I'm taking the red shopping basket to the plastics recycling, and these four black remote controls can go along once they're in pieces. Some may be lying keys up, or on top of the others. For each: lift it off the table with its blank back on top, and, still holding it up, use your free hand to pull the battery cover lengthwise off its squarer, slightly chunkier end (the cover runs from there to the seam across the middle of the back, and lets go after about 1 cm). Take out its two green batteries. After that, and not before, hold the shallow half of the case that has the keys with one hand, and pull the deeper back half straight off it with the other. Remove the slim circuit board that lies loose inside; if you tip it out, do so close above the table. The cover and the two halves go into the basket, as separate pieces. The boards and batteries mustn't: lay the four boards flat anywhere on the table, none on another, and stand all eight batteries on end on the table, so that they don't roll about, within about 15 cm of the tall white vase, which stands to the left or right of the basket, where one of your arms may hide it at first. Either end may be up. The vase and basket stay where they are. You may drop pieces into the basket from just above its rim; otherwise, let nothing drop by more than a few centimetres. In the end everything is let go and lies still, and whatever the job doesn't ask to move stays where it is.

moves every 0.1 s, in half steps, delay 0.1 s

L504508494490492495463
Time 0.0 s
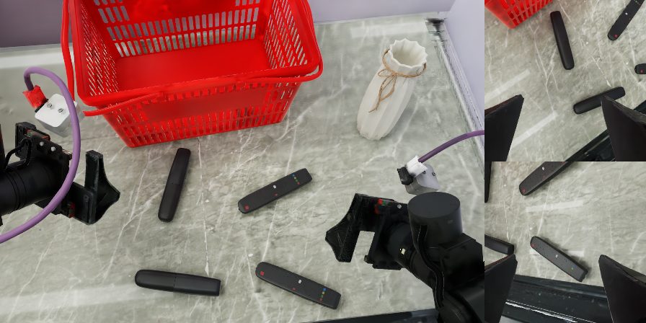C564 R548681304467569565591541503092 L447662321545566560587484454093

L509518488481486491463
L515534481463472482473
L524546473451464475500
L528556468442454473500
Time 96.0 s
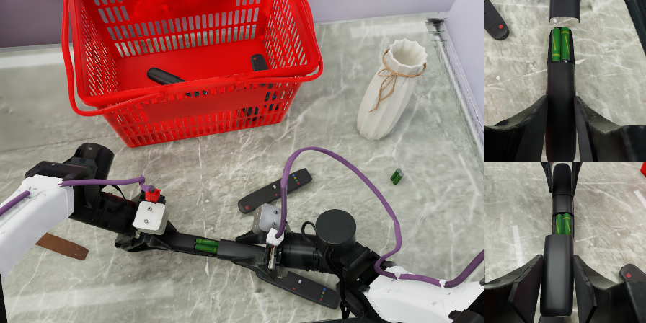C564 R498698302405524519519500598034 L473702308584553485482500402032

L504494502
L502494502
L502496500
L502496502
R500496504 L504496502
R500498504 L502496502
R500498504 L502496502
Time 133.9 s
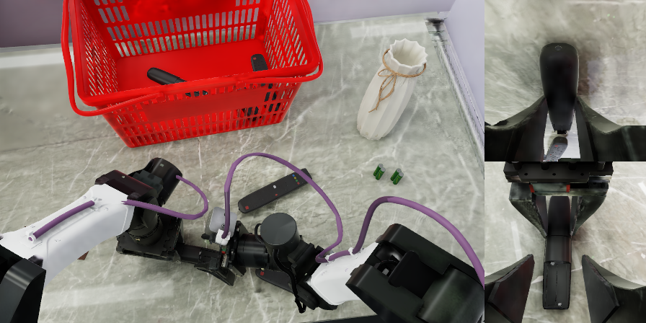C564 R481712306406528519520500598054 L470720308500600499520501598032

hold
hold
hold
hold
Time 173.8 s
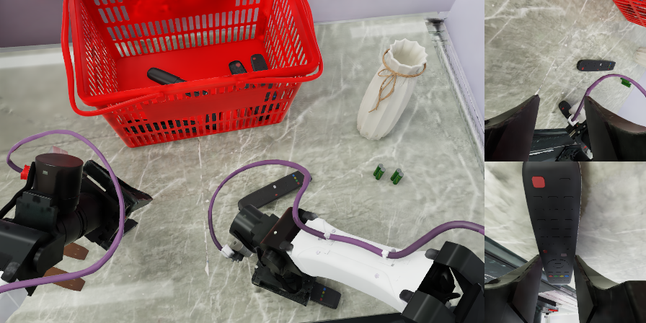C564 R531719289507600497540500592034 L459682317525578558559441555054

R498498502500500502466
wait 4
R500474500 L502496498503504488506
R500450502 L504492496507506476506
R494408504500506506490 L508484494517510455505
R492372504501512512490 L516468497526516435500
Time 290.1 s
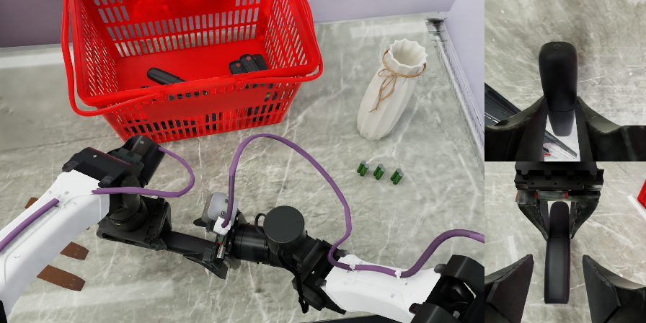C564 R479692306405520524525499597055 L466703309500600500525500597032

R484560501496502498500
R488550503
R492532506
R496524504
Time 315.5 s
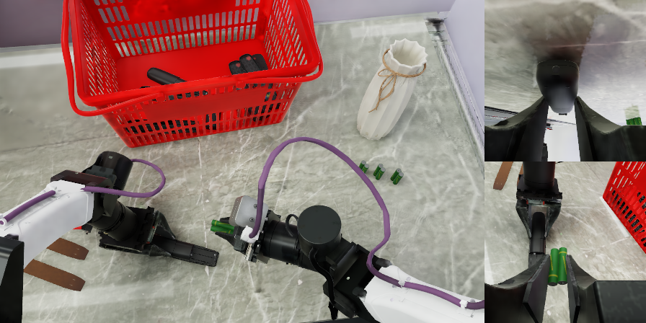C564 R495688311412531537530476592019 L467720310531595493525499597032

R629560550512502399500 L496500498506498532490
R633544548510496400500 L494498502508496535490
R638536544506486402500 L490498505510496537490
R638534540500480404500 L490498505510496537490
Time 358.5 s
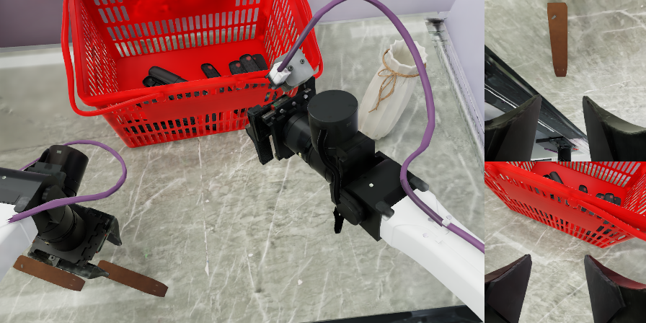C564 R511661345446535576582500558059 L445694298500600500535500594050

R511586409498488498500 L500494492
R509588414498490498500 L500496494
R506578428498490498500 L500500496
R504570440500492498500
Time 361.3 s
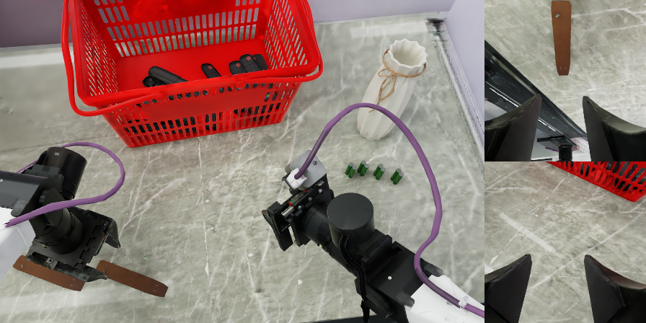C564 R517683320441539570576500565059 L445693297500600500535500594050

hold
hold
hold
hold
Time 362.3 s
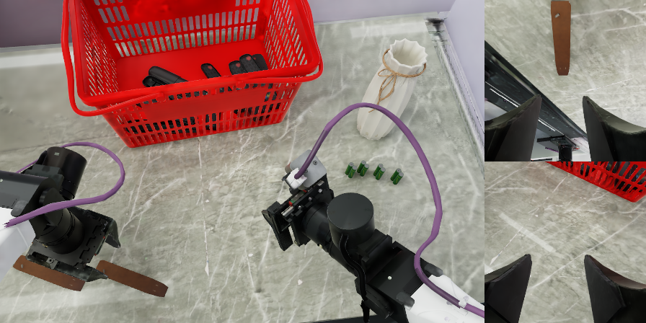C564 R517683320441539570576500565059 L445693297500600500535500594050

done
